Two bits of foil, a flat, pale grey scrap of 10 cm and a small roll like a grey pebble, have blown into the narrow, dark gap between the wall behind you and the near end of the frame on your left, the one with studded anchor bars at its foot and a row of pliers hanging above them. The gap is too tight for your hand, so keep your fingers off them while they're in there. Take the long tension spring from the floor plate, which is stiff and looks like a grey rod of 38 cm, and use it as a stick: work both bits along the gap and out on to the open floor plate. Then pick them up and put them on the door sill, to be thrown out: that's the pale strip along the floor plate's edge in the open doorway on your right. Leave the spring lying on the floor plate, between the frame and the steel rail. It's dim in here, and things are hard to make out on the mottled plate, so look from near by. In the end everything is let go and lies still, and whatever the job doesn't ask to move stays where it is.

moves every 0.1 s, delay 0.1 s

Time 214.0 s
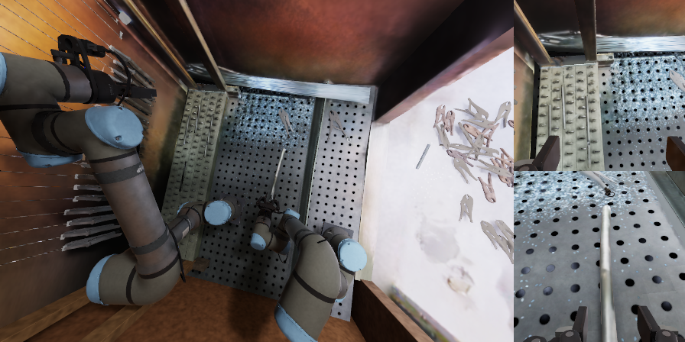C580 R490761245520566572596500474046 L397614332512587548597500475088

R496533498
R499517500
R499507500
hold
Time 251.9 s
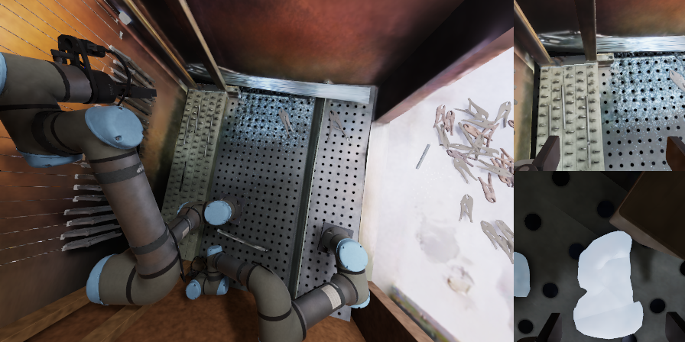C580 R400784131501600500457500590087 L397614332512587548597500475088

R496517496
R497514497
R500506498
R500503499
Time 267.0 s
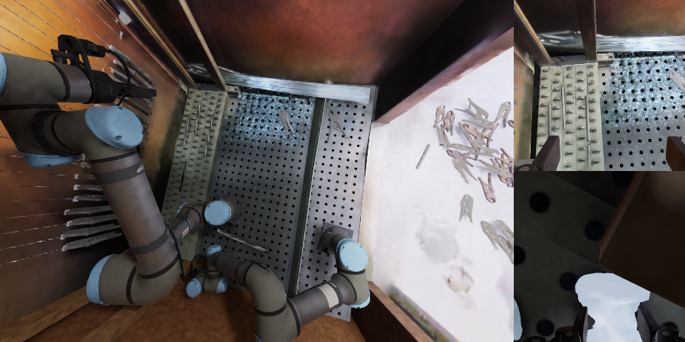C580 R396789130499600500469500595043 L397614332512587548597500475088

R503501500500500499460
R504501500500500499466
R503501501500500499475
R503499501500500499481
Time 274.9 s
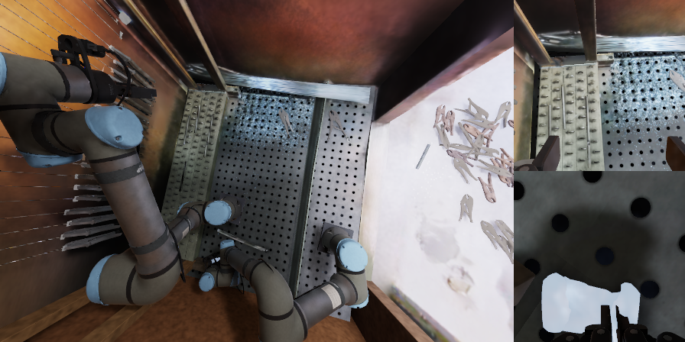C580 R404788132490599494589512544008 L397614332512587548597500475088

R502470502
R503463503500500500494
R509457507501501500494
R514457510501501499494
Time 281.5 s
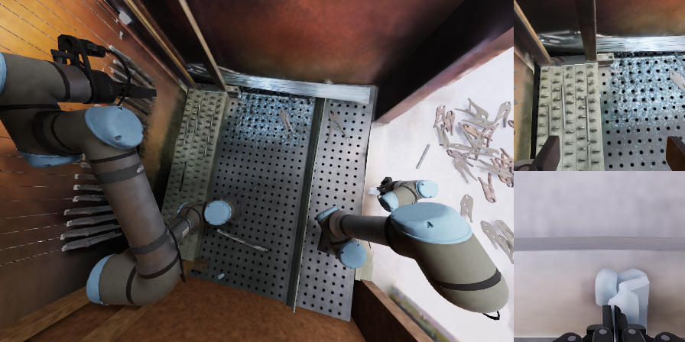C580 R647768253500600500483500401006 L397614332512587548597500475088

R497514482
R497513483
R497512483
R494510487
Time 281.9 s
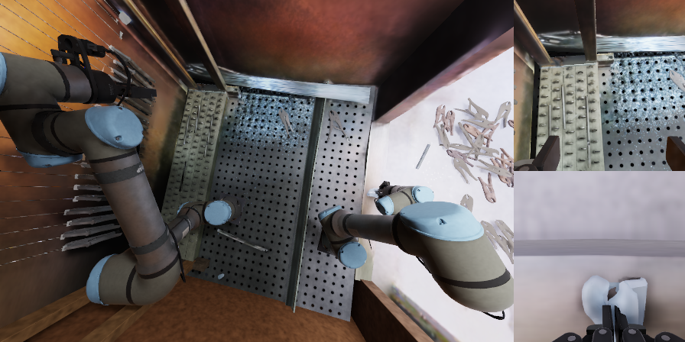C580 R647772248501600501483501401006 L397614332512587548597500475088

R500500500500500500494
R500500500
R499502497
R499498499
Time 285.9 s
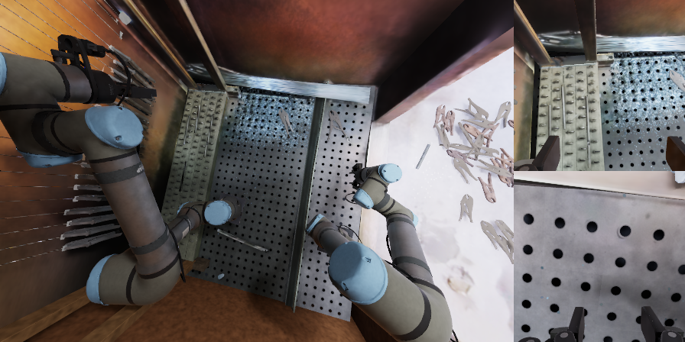C580 R603751269498600499496499400052 L397614332512587548597500475088

R426503504500494501500
R425503496499494501500
R426503493499494501500
R427504485499494502500
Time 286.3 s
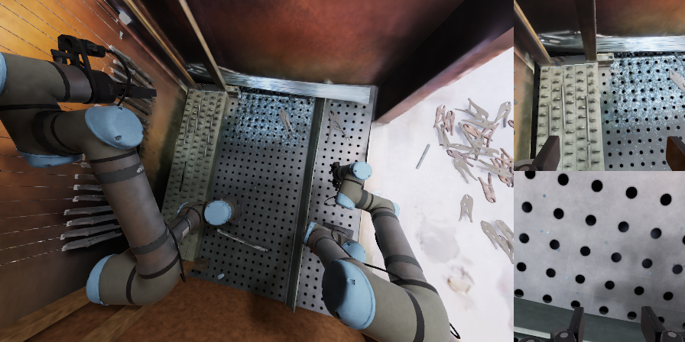C580 R574752270496600499504499400052 L397614332512587548597500475088

R428503482500494502500
R430503475500494502500
R432503472499494502500
R435504464499493502500
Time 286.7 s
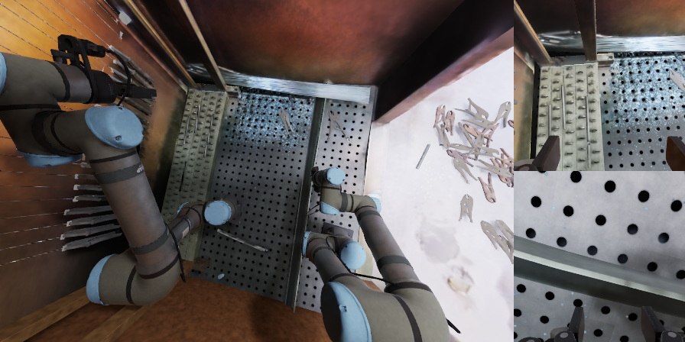C580 R551753265494600498511499401052 L397614332512587548597500475088

R437504460499493501500
R442505453500494501500
R445505450499494501500
R451505445499494502500
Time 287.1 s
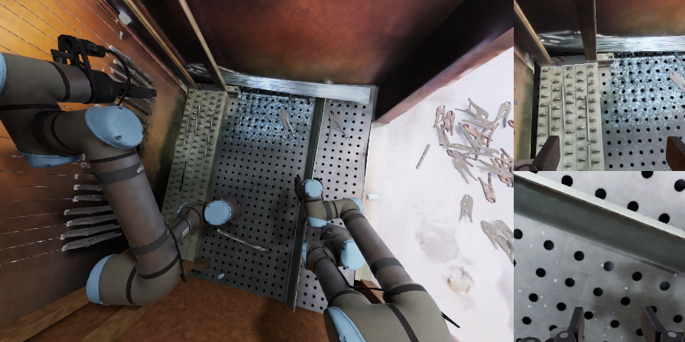C580 R526754249493600497520498402052 L397614332512587548597500475088

R453504442499494502500
R457505439500494502500
R457505439500494501500
R458505439499494501500
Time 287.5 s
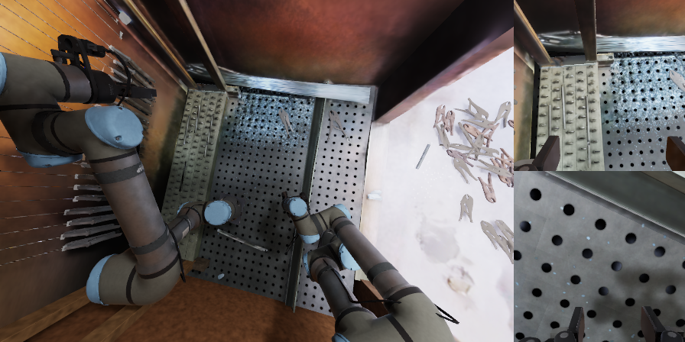C580 R509756228491599495527498404052 L397614332512587548597500475088

R457506440499494501500
R455506441499494502500
R454506442500494502500
R453506443499494502500
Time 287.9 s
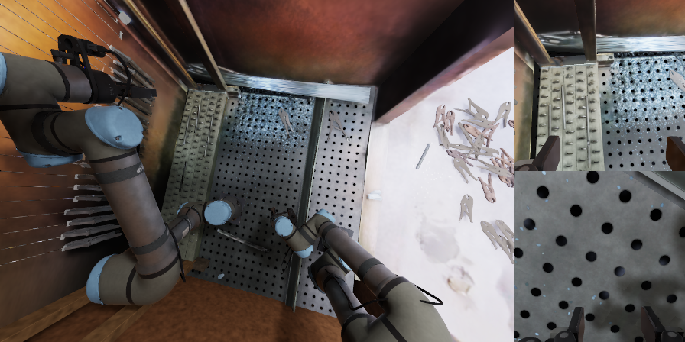C580 R493758207489599494534498406052 L397614332512587548597500475088

R453506444499494501500
R452507445499494501500
R451506445500494501500
R450507446500494501500
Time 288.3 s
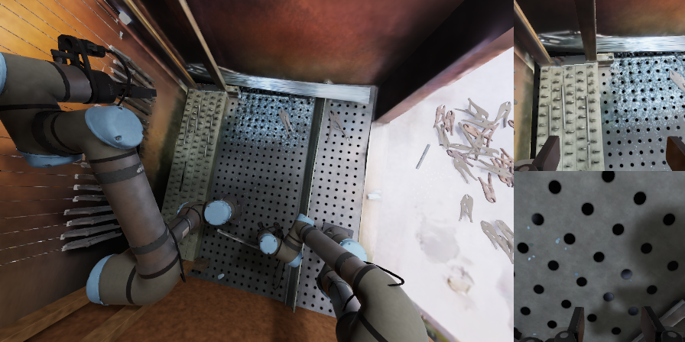C580 R476760187488599492541498409052 L397614332512587548597500475088

R449507447500494501500
R449508448499494501500
R449508448499494502500
R448508448499494501500
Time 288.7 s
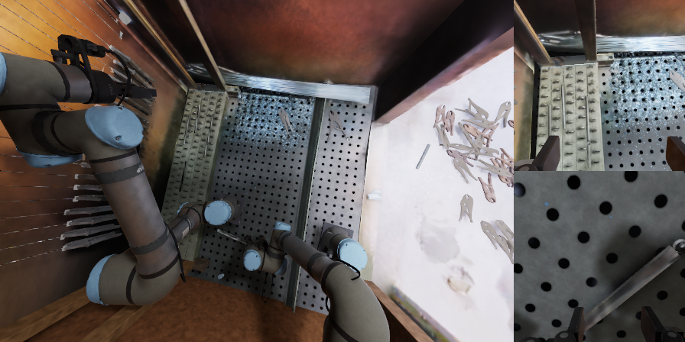C580 R458762168487599491548498412052 L397614332512587548597500475088

R448509448500494501500
R448508449500494501500
R449509449500495501500
R449508449499495501500
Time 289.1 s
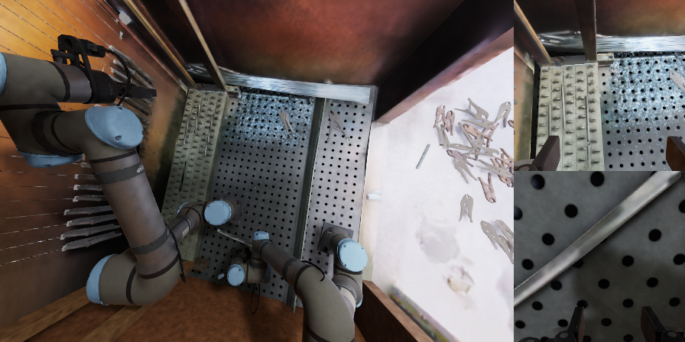C580 R439765149486598489555499416052 L397614332512587548597500475088

R448509449499494501500
R449509449499494501500
R448509448500494501500
R451511449500495501500
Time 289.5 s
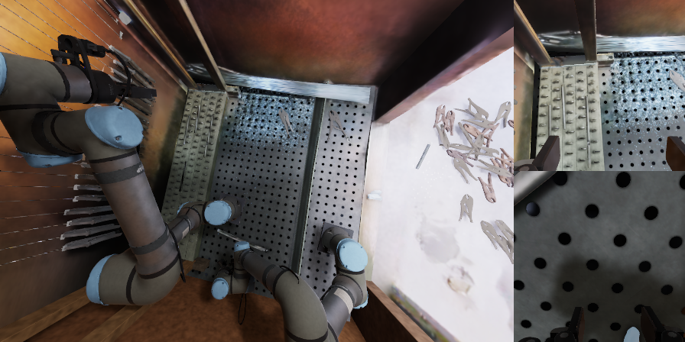C580 R420768131485598487560499420052 L397614332512587548597500475088

R453513451500494501500
R465521456500496501500
R474528459500497500500
R488529470
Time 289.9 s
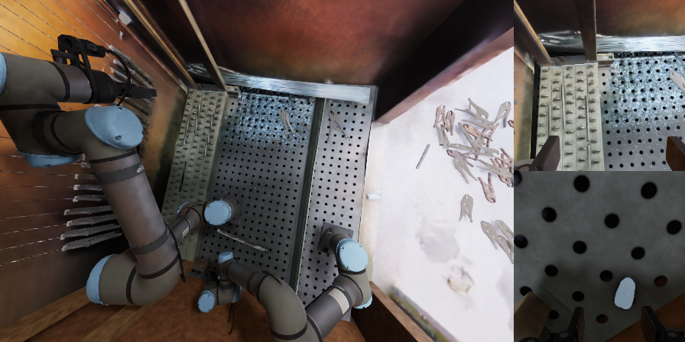C580 R404773113484598486565500424052 L397614332512587548597500475088

R493524479
R499514491
R499507496
hold
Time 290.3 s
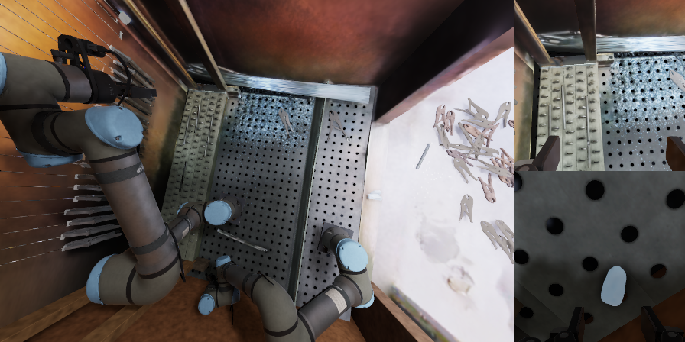C580 R402780106484598486566500425052 L397614332512587548597500475088

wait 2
R504506501500503500500
R508510503500506500500
R509515503500507500500
R508517503500506500500
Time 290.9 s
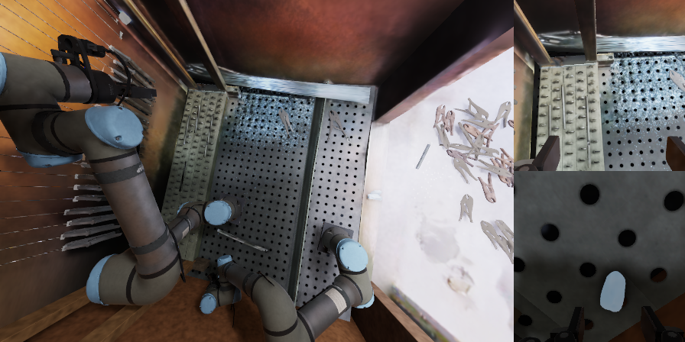C580 R402782106484598487563500423052 L397614332512587548597500475088

R504516501
R503514501
R501508500
R500503500
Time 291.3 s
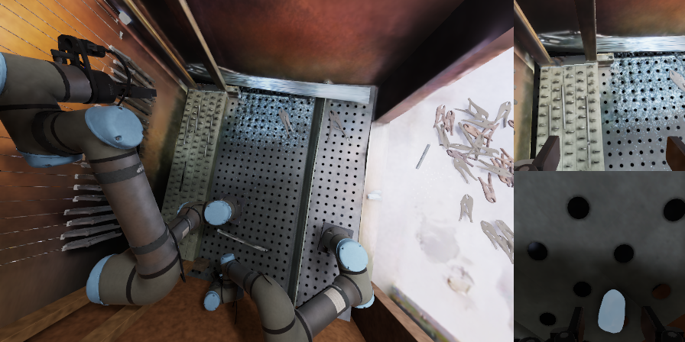C580 R404787107483598487559500419052 L397614332512587548597500475088

hold
hold
R500500500500500500460
R500500500500500500460
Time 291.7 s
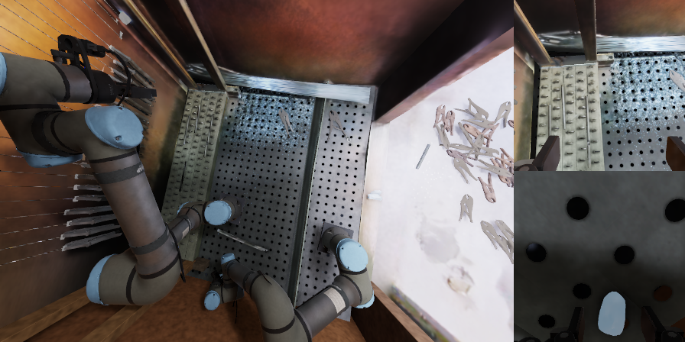C580 R404788107483598487559500419051 L397614332512587548597500475088

R500500500500500500460
R500500500500500500465
R500500500500500500480
R501500500500500499483
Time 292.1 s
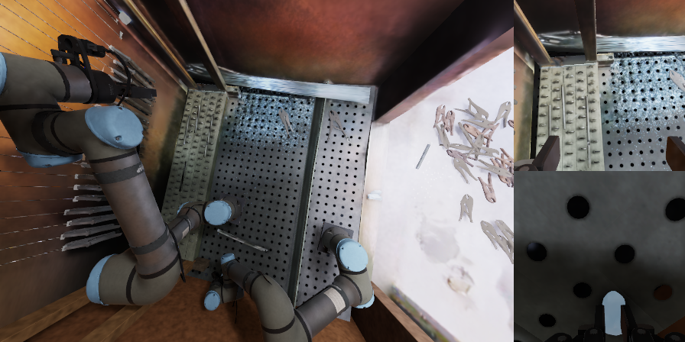C580 R404788107483598487559500419017 L397614332512587548597500475088

R501500500500500499483
R501500500500500499483
hold
hold
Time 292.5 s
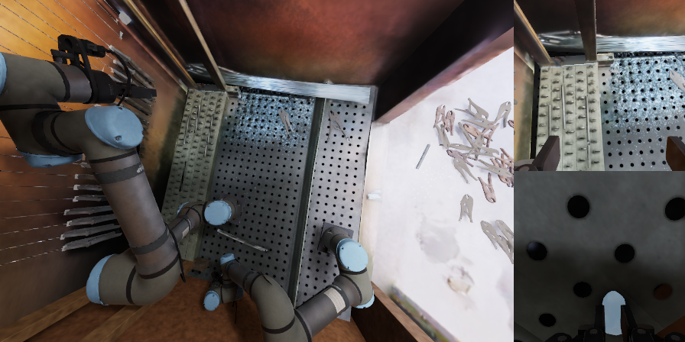C580 R404788107484598487559500419017 L397614332512587548597500475088

R501501500500500500519
R501501500500500500519
R501502500500500500519
R501503500500500500511
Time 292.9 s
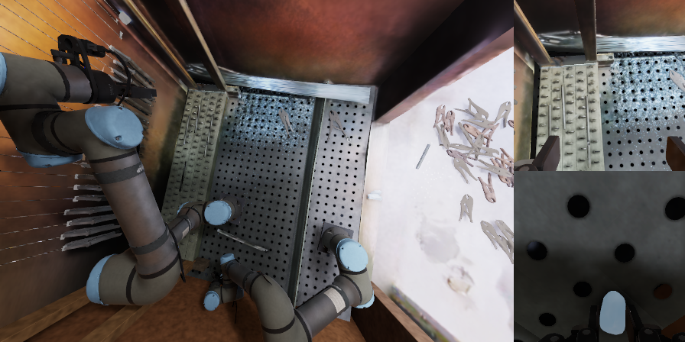C580 R404788107483598487559500419031 L397614332512587548597500475088

R501504500
R501503500
R501502500
hold
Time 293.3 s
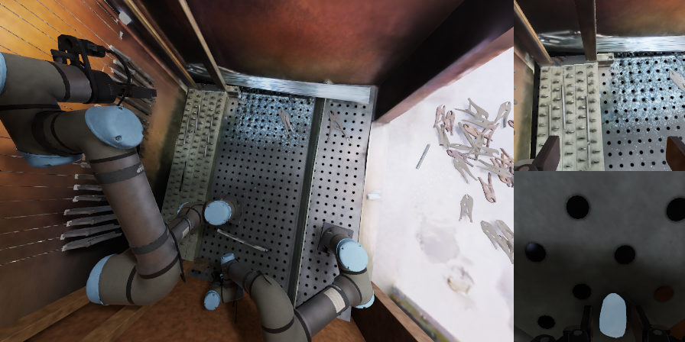C580 R404788107483598487559500419037 L397614332512587548597500475088

hold
R501501500500500500463
R500501500500500500463
R500501500500500500465
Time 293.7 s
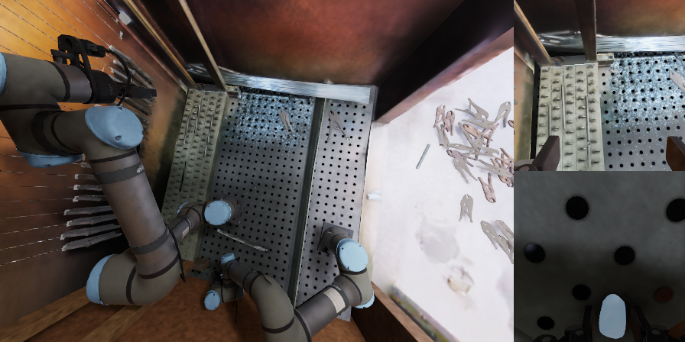C580 R404789107483598487559500419028 L397614332512587548597500475088

R500500500500500500479
R500500500500500500479
R500500500500500500479
R502492502
R503484503
R506466508
R506453512
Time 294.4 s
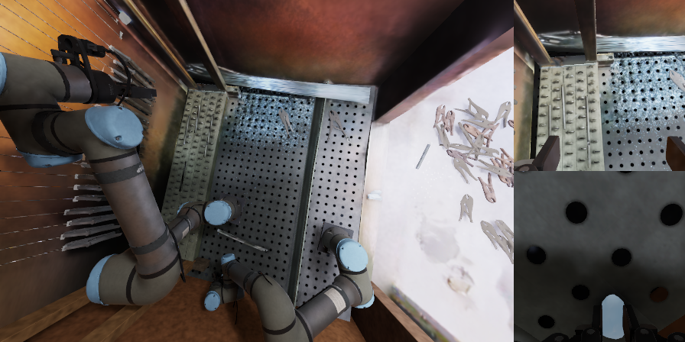C580 R405787107484598487559500419021 L397614332512587548597500475088

R516447522
R523449529500502500490
R535463541500503500490
R540474547500505500490
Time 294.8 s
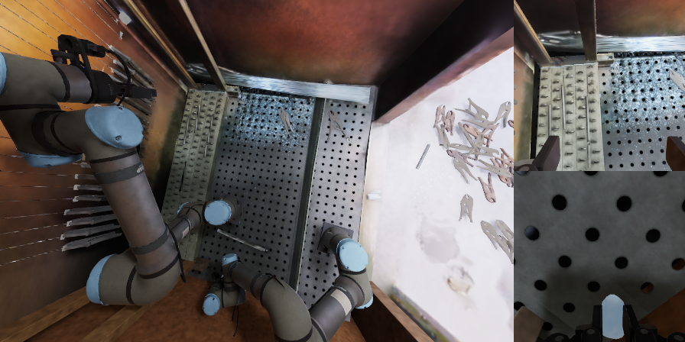C580 R412769116484598488558500419021 L397614332512587548597500475088

R546486553500505501490
R546488554500505501490
R547491554500505501490
R547491554500505500490
